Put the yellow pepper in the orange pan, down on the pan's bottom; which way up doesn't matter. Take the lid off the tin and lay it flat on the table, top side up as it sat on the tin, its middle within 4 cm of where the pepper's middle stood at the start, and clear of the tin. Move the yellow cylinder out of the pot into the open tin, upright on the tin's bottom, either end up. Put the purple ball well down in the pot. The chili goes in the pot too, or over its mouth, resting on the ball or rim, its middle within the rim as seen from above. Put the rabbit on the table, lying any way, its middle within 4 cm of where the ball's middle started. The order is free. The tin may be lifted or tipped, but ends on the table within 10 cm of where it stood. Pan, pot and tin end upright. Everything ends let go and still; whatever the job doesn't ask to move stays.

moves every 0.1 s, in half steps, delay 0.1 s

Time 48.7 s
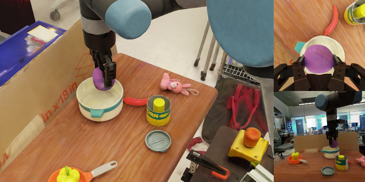C546 R476659416501600500538500407054

R487494482500516500490
R493494490500508500490
R497494493
R500494496
R500494496
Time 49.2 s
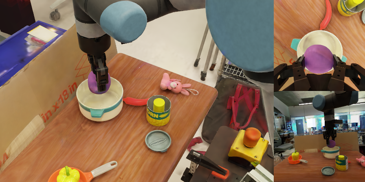C546 R475659414501600500531499405054

R501494497
R501496497
hold
hold
hold
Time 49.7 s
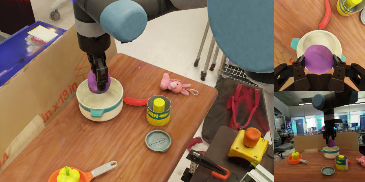C546 R475659413501600500531500405054

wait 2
R500512500
R500524500
R500536500
R498546501
R498546501
R498550501
R500552500
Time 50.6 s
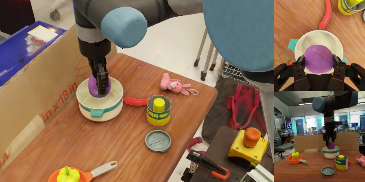C546 R475664413501600500531500405054

R500554500
R500554500
R500550500
R500540500
R500532500
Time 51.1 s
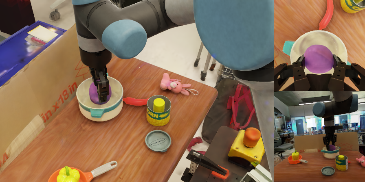C546 R475670413501600500531500405054

R500524500
R500518500
R500514500500500500520
R500510500500500500520
R500508500500500500520
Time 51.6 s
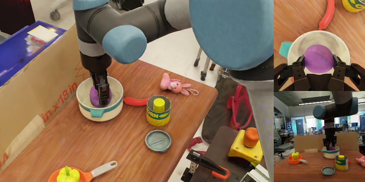C546 R475672413501600500531500405054

R500508500500500500520
R501504502500500500520
R501502502500500500507
R500488500
R500476500
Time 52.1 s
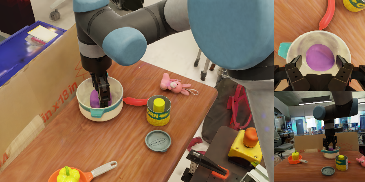C546 R475673413501600500531500405073

R500462500
R499452503
R499444503
R497440503
R497444503
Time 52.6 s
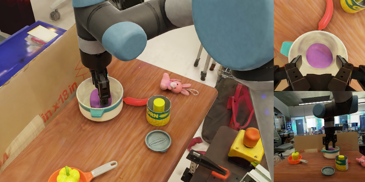C546 R475668413501600499531499405073

R497456503
R499466503
R499476503
R499482503
R499484503
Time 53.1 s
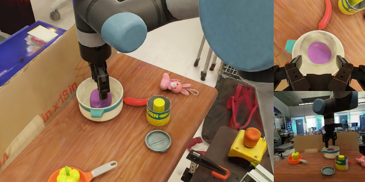C546 R475665413501600499531499405073

R497486503
R497486503
R499490503
R499494503
hold
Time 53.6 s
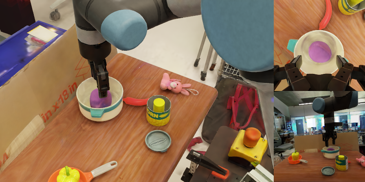C546 R475663413501600500531500405073

hold
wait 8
R516504502499508498500
R552508508499528498500
R600514513500554500500
R640516514500576500500
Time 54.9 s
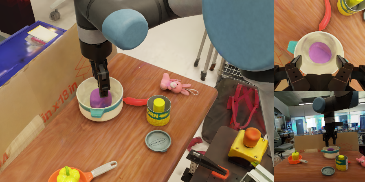C546 R478664414501600500525499403073

R656518511500586500500
R639514508500578500500
R600508504500556500500
R562504501500536500500
R533500501500518500500
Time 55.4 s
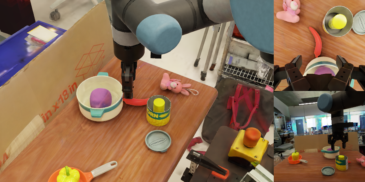C546 R497666416501600499489499401073

R517498499500510500500
R509496500
R504496500
R503496501
R500496500
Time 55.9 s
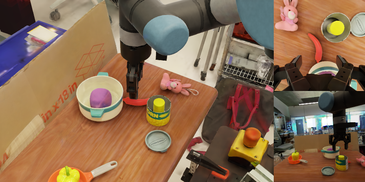C546 R499666416501600499484499401073

hold
hold
hold
hold
hold
R502512499500496500468
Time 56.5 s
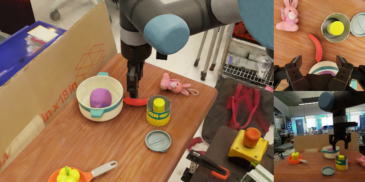C546 R499666416501600499484499401073

R502524499500494500468
R504536498500494500468
R504546498500492500490
R504552500500492500476
R506554499500492500491
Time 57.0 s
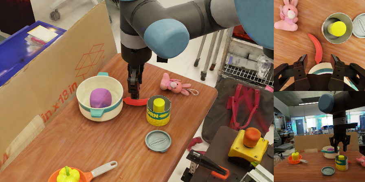C546 R499670415501600499487500401041

R506548499500494500500
R504550500
R504550500
R503548501
R502540499
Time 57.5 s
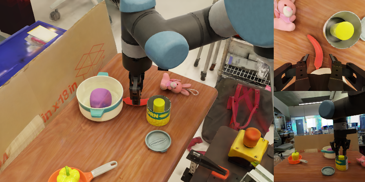C546 R500677416501600500490500401041

R502532499
R502522499
R502516499
R502512499500500500460
R502510499500500500460
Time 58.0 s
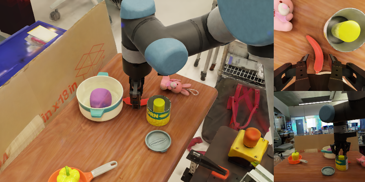C546 R500679415501600500490500401041

R502508499500500500460
R502506499
R502502499500500500466
R502500499500500500481
R502500499499500498484
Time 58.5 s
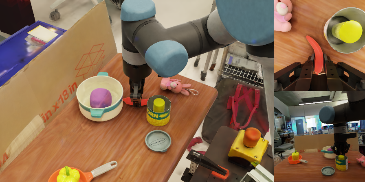C546 R500680415501600500490500401016

R502500499499500498484
R504488500499500498484
R504476500
R507464501
R508454503
R506446504
R507442506
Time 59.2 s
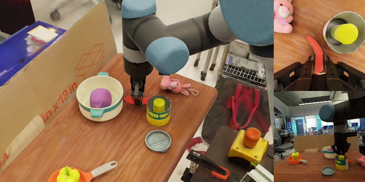C546 R501677415502600499490499401015

R504450505
R505450506
R505448506
R505446506
R505442506
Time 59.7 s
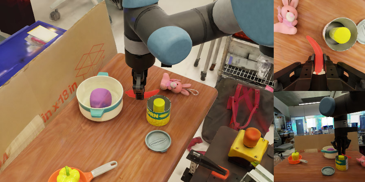C546 R502671415502600499490499401015

R505440506
R507438506
R505448506
R504460505
R502472505
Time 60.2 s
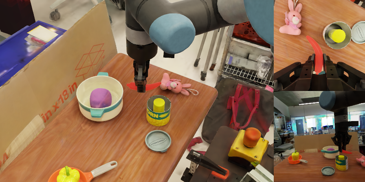C546 R503665416502600499490499401015

R500480504
R500484504
R500486504
R499488503
R499490503
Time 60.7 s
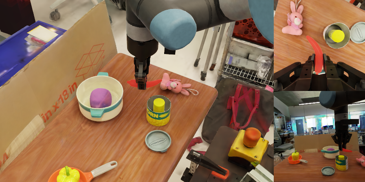C546 R503663416502600499490499401015

R499494503
hold
hold
hold
hold
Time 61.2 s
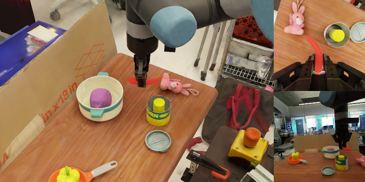C546 R503662416501600500490500401015

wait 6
R484502498500502500490
R443500499500510500490
R385498498500518500490
R326496492500528500490
R288496481500534500490
R281498470500534500490
R313498467500528500490
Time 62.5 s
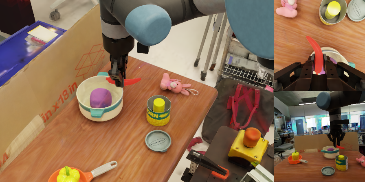C546 R482662416501600500478500403015

R367500472500520500490
R419500479498512501490
R457500486498506501490
R478500490
R489500494
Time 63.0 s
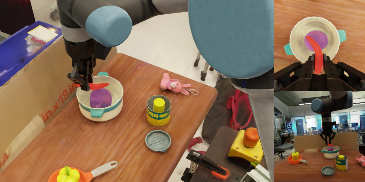C546 R466662413501600499469500405015

R493498494
R496498495
hold
hold
hold
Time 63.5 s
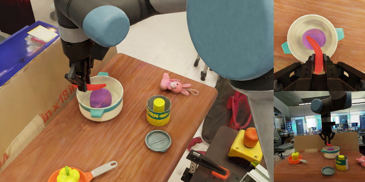C546 R466662412501600499469499405015

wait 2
R501510502
R501520502
R501522502
R501522502
R501518502
R503514501
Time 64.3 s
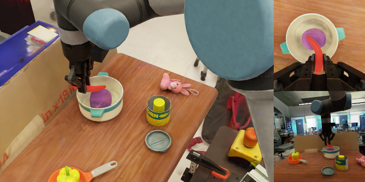C546 R465664412501600499469499405015

R502512499
R502510499500500500517
R502508499500500500517
R502508499500500500517
R502506499500500500517
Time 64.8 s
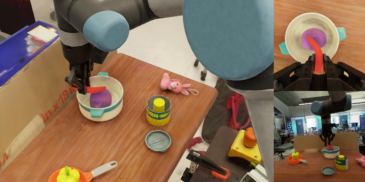C546 R465664413501600499469499405016

R502506499500500500516
hold
R503496501
R501488502
R501476502500500500537
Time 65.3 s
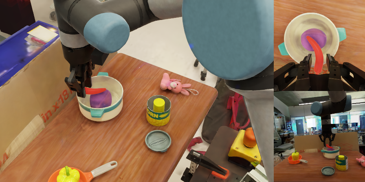C546 R465665412501600499470499405032

R501464502500500500537
R499452503502500499537
R499444503502500499537
R499440503502500499530
R499440503501500502515
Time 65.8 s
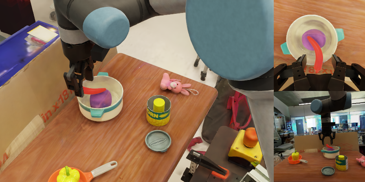C546 R466660412502600499470499405069

R499452503
R497464503
R497474503
R497480503
R500482504
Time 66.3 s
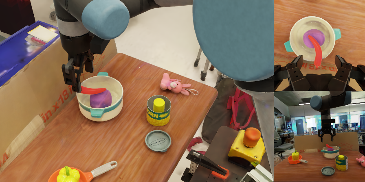C546 R466657412501600499470499405070

R500484504
R500486504
R500490504
R499494503
hold
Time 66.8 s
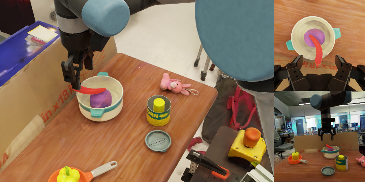C546 R465655412500600499470499405070

hold
hold
hold
R502504499
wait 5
R526510515499502498500
R593526551
R686548588499506498500
R778568613502508499500
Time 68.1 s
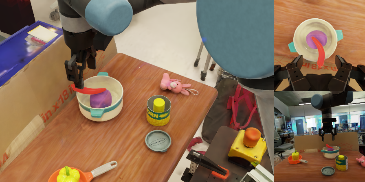C546 R471657416501600499469499405070

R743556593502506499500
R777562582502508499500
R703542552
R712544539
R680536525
